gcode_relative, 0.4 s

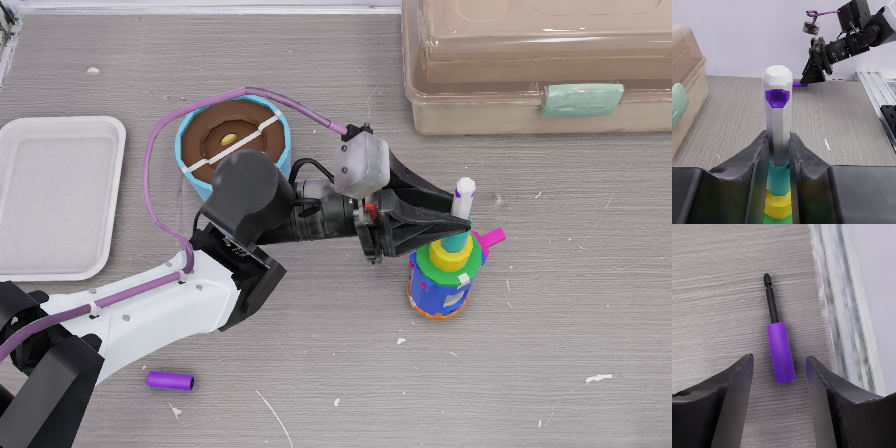R 250 -499 44, 86 -12 -49, -13 -99 0, 44. L 301 -77 239, 4 -99 13, -100 -4 1, 16. Camera 0 8 856, 42 4 -90, 2 -100 -4

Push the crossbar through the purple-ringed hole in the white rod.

T1 G91 G1 X4.1 Y2.9 Z-14.1 A0.7 B0.5 C0.3 S43.8
T2 G91 G1 X5.5 Y-0.4 Z0.7 A-0.1 B0.2 C-8.2 S0.0
